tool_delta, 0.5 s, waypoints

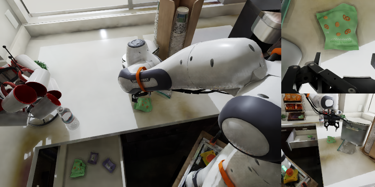R -24 691 490, -1 100 0, -19 0 -98, 88. Camera 789, -1 81 59, 100 1 0

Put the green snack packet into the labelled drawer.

R509498588500502495501
